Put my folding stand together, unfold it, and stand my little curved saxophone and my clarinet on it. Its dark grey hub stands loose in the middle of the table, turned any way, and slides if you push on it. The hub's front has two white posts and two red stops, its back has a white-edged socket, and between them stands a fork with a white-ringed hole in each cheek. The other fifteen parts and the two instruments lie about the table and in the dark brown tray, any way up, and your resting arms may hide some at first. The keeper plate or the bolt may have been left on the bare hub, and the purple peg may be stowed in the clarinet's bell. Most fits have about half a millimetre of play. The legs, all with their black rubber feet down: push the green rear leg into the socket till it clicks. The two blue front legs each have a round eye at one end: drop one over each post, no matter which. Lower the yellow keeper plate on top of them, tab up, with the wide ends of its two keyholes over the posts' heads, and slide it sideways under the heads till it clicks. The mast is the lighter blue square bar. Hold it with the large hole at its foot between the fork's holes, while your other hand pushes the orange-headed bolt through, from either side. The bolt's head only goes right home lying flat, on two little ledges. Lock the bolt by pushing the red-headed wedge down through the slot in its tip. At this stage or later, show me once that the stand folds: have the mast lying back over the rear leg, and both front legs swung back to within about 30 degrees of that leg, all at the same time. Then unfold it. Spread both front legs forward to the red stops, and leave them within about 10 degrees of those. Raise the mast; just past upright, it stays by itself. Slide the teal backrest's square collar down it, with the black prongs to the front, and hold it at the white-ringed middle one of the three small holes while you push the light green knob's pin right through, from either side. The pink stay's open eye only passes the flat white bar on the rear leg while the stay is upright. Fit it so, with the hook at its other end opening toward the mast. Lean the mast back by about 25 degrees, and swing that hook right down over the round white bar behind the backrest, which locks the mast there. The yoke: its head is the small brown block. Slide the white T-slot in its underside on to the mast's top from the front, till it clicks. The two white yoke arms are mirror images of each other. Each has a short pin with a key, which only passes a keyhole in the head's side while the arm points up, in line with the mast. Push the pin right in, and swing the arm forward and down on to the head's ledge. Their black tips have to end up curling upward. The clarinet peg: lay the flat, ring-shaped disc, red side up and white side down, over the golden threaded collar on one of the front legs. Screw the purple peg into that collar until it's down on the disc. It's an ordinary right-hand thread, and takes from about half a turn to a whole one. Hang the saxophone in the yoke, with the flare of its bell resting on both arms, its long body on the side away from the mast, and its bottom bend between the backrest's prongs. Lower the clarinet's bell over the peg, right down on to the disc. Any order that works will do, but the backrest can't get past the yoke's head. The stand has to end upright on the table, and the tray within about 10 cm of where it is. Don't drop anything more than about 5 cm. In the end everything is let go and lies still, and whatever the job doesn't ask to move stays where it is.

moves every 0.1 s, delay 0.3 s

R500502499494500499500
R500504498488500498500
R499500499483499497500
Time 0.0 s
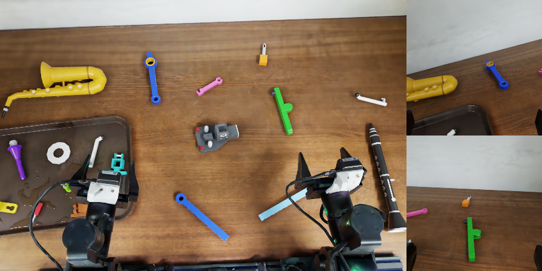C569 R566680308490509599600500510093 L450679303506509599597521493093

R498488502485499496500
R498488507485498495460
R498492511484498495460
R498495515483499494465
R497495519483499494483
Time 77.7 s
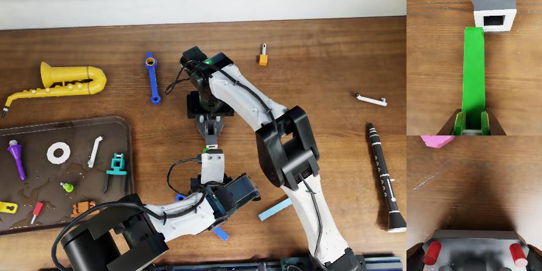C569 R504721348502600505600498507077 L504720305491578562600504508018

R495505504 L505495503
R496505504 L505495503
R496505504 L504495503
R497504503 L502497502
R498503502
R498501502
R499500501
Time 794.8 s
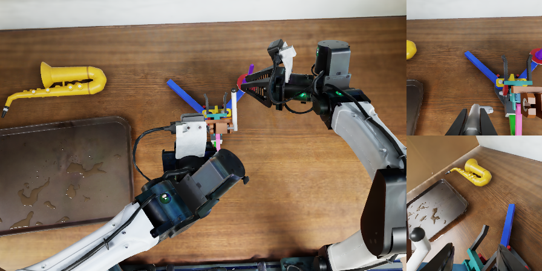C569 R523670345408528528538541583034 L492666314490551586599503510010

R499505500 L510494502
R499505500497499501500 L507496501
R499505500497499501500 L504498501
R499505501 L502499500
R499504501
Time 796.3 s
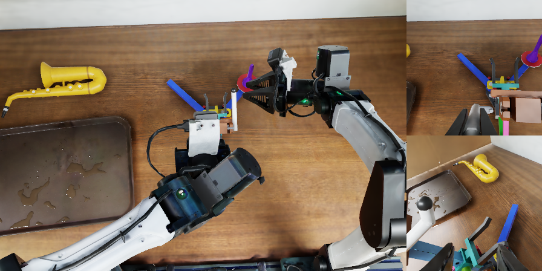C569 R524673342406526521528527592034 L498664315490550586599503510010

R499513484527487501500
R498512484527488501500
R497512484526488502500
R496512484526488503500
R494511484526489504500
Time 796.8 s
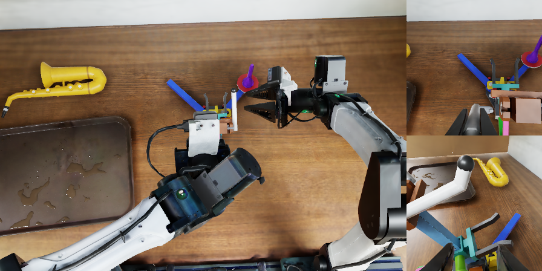C569 R524678338403521512512499599034 L498664315490550586599502510010

R493510484527489504500
R490511484524490504500
R488513485522491504500
R484518485514493503500
R479521484505495502500
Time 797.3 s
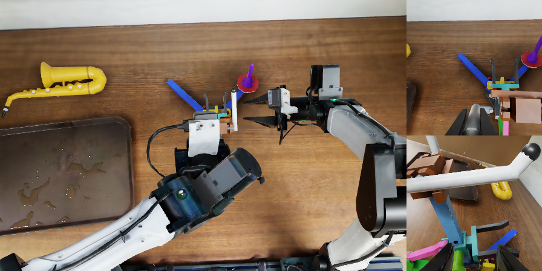C569 R523682334401515506501468595034 L498664315490550586599502510010

R477521485498497501500
R477521485490499500500
R480517489487500499500
R482513493487501498500
R484509497490502498500
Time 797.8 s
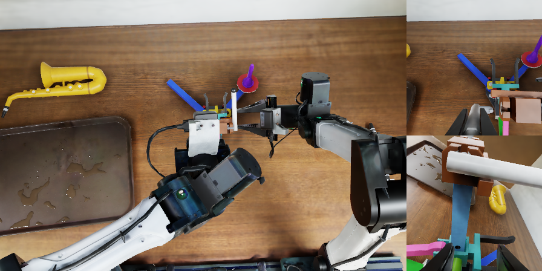C569 R518687330400509502496444583034 L498664315490550586599502510010

R484508498492502498500
R484509497492502498500
R485509497493502498500
R487509498494502498500
R488508498494502498500
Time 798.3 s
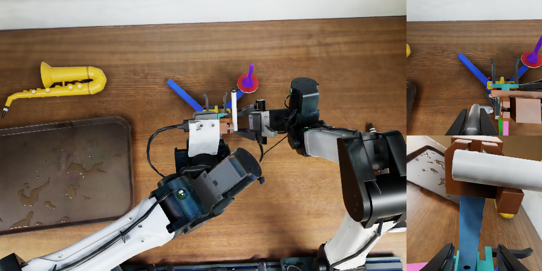C569 R512689329400508500496449586034 L498664315490550586599502510010

R488507498495502498500
R488507498496502498500
R490507498497502498500
R493507499497502498500
R495506499497502498500
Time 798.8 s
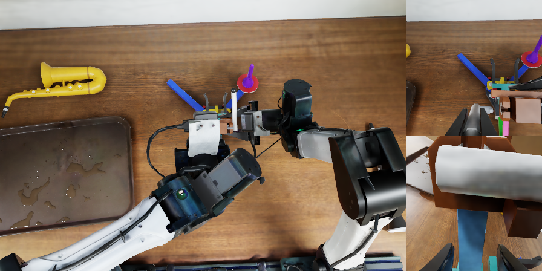C569 R508690329400509500495451587034 L498664315490550586599502510010

R496505499498502499500
R496505499498502499500
R496505498497502498500
R496505498497501498500
R498503499
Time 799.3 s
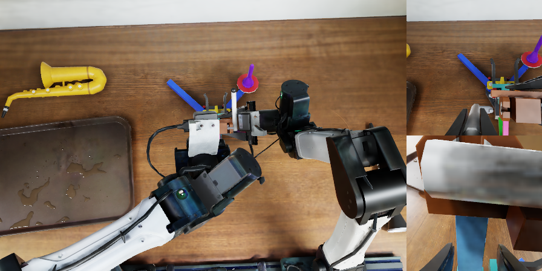C569 R507690329400509500496452588034 L498664315490550586599502510010

hold
hold
hold
hold
hold
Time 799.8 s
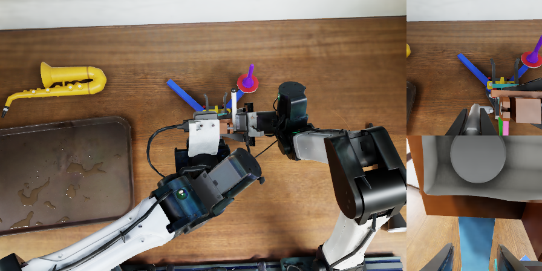C569 R506692329401511501496454589034 L498664315490550586599502510010

hold
hold
R500498499501500501473
R500498500501500501473
R500498500501500501488
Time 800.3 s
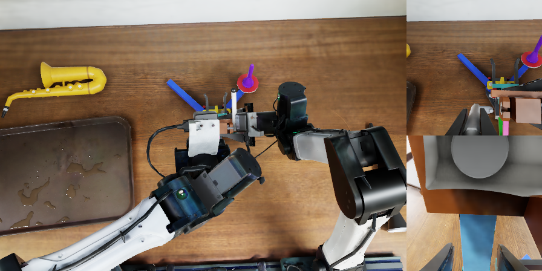C569 R506692328401511501496455589034 L498664315490550586599502510010

R500499500500499500492
R500499500500499500492
R500499500500499500492
R500498500
hold
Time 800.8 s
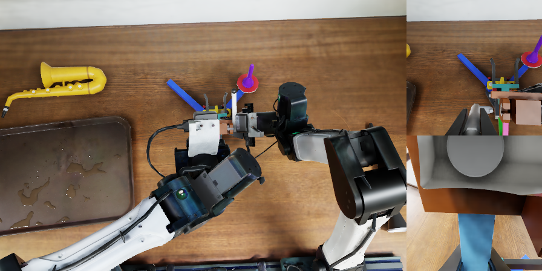C569 R506692328401511502497454589017 L498664315490550586599502510010

hold
R500498500
R500498500
R500498500
R500498500
hold
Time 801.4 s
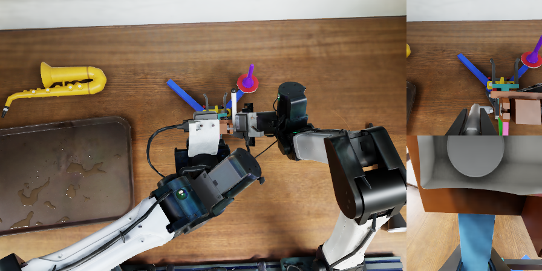C569 R506692328401511501496454589017 L498664315490550586599502510010

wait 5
L502501500
L504501501
L505502501500501501491
L507502502
L506503502
L505502503
L505502503
L504502503
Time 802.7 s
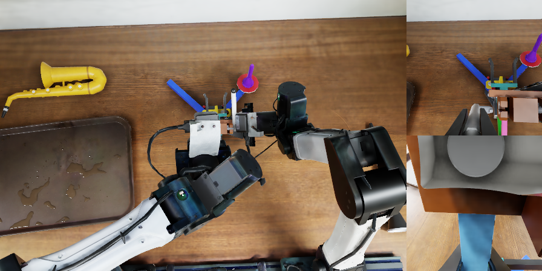C569 R506692328401511501496454589017 L498664314491550586600502509010

L504502503
L504502503
L503501502
L502499502
L502497501
L502497501
L502497501
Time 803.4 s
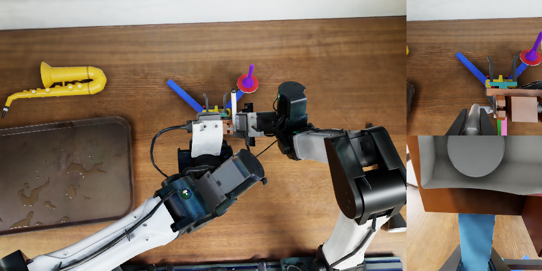C569 R506692328401511501496454589017 L499665315490550586600503509010

L501497501
L501496501
L501497501
L501498500
hold
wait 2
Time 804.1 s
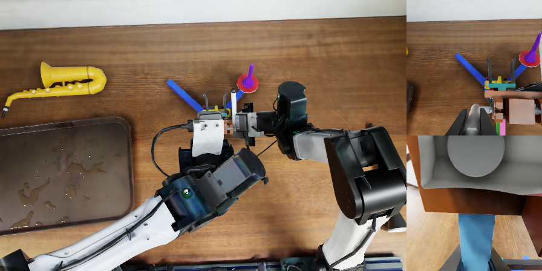C569 R506692328401511501496454589017 L499665315490550586600503509010

L501500500
L502499500
L503500500
L503501500499501500491
L505501499
L506501499
L506501499
L505501499
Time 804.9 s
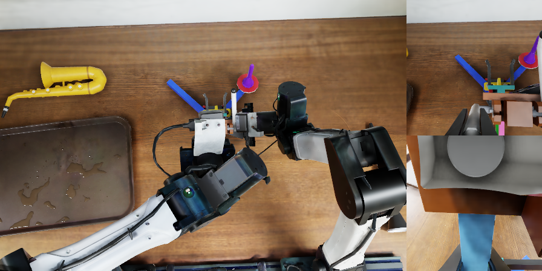C569 R506692328401511501496454589017 L500664315490549587599503510010

L505501498
L505502498
L504501499
L504502499
L504502499
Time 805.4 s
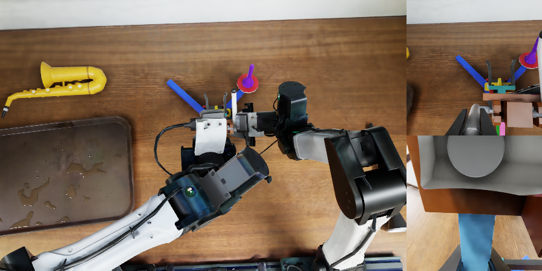C569 R506692328401511501496454589017 L500664315489549587599504510010

L504502499
L503501499
L503501499
L503501499
L503501499
L503501499
L503501499
L503501499
L503501499
L503501499
L502501499
L502501499
L502501499
L501501499
L499501499
L498502498
L497502497
L497502497
L497502497
L497502497
L497502497
L497503497
L497503497
L497503498
L498503499
L498503500
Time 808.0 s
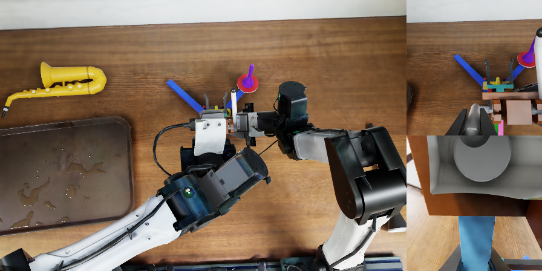C569 R506692328401511501496454589017 L500664315491550586600503508010

L498503500
L498503501
L498502501
L498502501
L498502501
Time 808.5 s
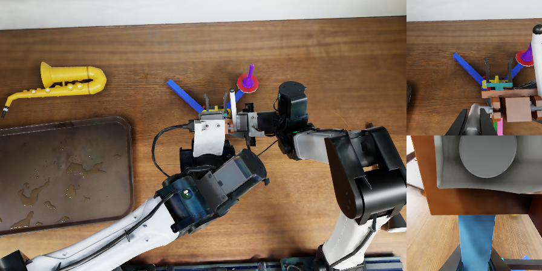C569 R506692328401511501496454589017 L500664314492550586600502508010

L498502501
L498501501
L498501501
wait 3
L499501501
L500501502
L501501502
L502500502
L503500502
L502498502
L502497502
L502496501
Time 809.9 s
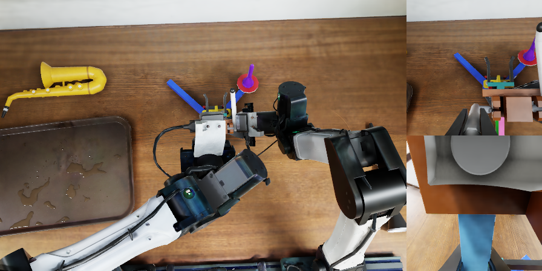C569 R506692328401511501496454589017 L500665315491550586600504509010

L502496501
L502496501
L502496501
L502496501
L502496501
L502496501
L502496501
L502496501
L502496501
L499496501
L497496501
L495496501501499499491
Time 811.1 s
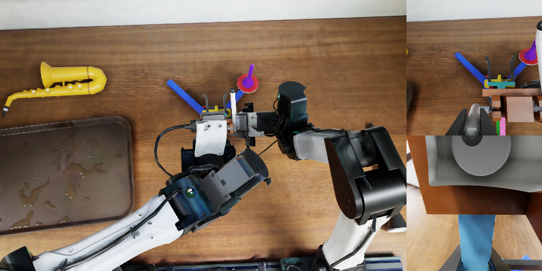C569 R506692328401511501496454589017 L500666315490550586600505509010

L493496501
L491496500
L489496500
L490496500
L492496499
L494497500
L496496501
L496496501
L496496501
L495496501
L495496501
L496496501
L496496501
L496497500
L496497500
L496497500
L497497500
L497498500
L497499500
L497500500
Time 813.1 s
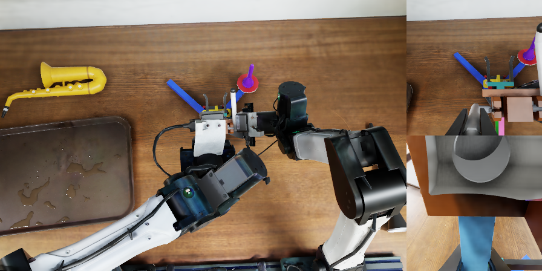C569 R506692328401511501496454589017 L500665315491550586600503508010

hold
hold
L498501500
hold
hold
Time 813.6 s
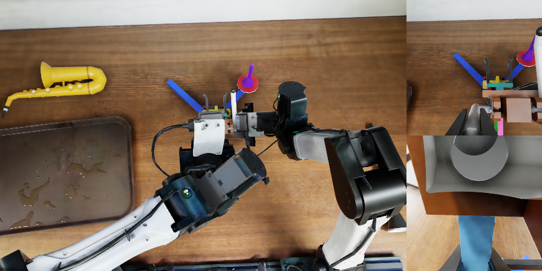C569 R506692328401511501496454589017 L500664315492550586600502508010

L498501500
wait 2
L500501500
L503501500500501501491
L505501500
L506501501
L506501501
L506501501
L506502501
L505502501
L505502501
L505502501
L505501501
L504501501
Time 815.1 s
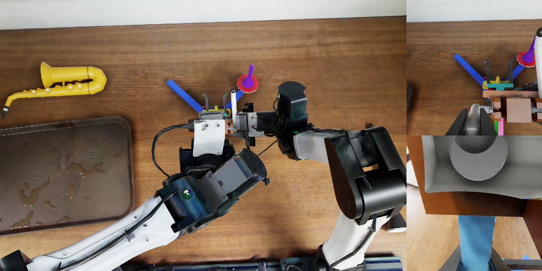C569 R506692328401511501496454589017 L500664314491550586600503509010

L503501500
L502502500
L502501500
L502501500
L502501500
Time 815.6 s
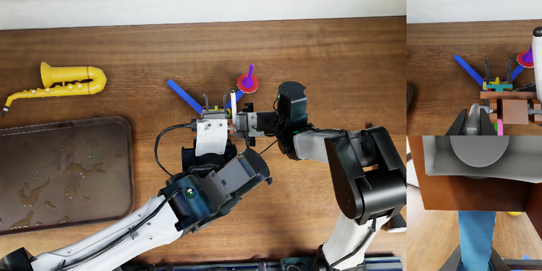C569 R506692328401511501496454589017 L501664315491549586600504509010

L502501500
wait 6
L499501499
L500501499
L502501500
L503501500
L504501500500501500491
L503501500
L504502500
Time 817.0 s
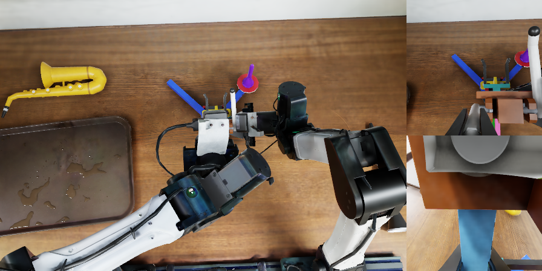C569 R506692328401511501496455589017 L502664315492550586600503508010

L502501500
L502501500
hold
hold
hold
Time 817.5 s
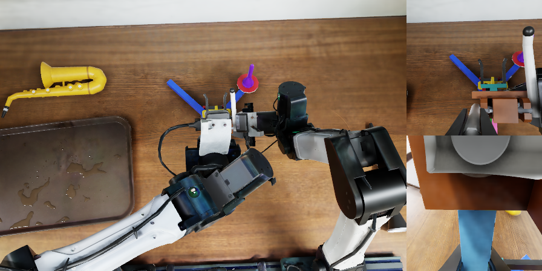C569 R506692328401511501496455589017 L503664315492550587600503507010

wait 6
L499501501497498498491
L498501503495496496491
L498500504492496495491
L499500504490497495491
L499500505489498494491
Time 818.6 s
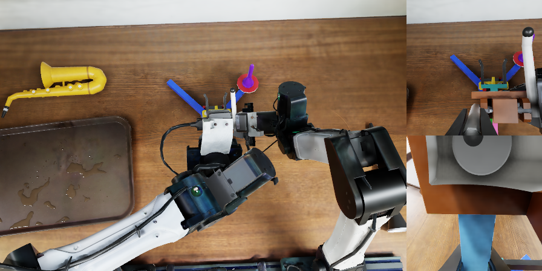C569 R506692328401511501496455589017 L503664315491550586600504508010

L499500505488498494491
L499500505488499495491
L499500505488499495491
L499500505488499495491
L499500505488499496491
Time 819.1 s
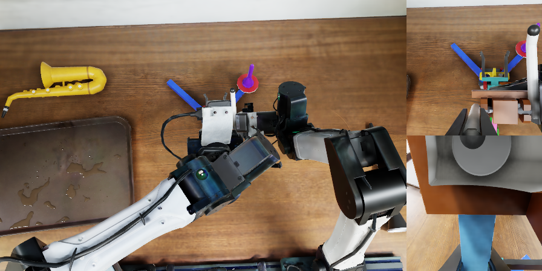C569 R506692328401511501496455589017 L503663316490561578599504510010

L499501505488499496491
L499501505488499496491
L499501505488499496491
L499501505488499496491
L499501505488499496491
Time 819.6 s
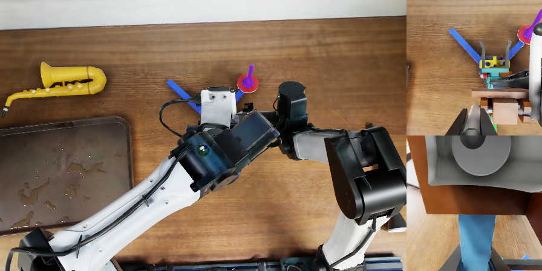C569 R506692328401511501496455589017 L503663318490573567599504510010

L499502504488499496491
L499502503491500497491
L499501502495500497491
L499501501498500498491
hold
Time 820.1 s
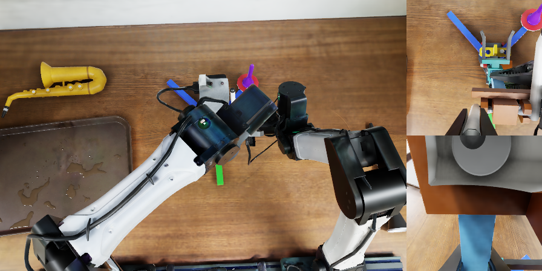C569 R506692328401511501496455589017 L503663320491583555599503511010

hold
hold
L499501504499500499509
L499500508500500500500
L498501511
L498501514
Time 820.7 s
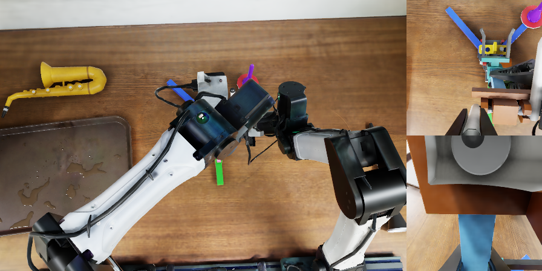C569 R506692328401511501496455589017 L503663320492585553599502511010

L497503516
L497504517503499502500
L497506518503498502500
L497508518503498502500
L497510519502498502509
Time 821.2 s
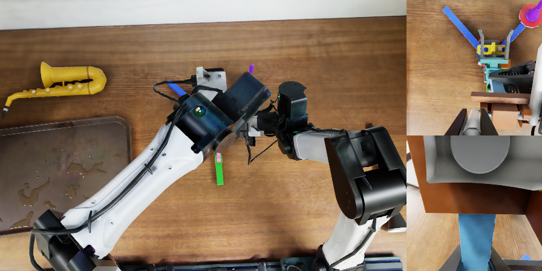C569 R506692329401511501496455589017 L503663322494586551600501510011

L497512518502498502500
L497513516501498503500
L497514513501499503500
L497515511500499503500
L497516509
